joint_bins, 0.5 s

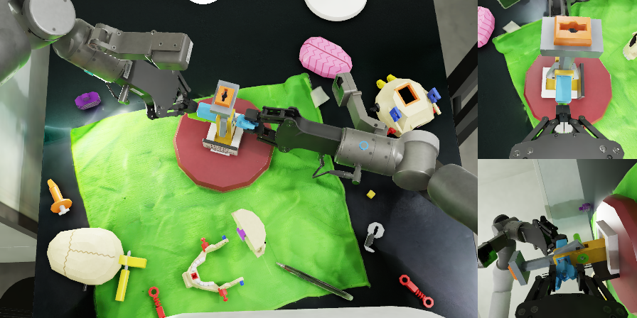R joints 28 33 -63 -62 123 45 33, 421 -9 93, 28 96 0, -21 6 -98, 26. L joints -79 33 115 -60 -53 -14 -61, 446 84 94, -18 -68 -71, -97 26 0, 0. Camera 105 19 891, 30 -1 -95, -3 -100 0

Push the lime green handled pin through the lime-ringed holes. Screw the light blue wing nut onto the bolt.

127 127 130 131 164 145 102 0 128 128 128 128 128 128 128 0
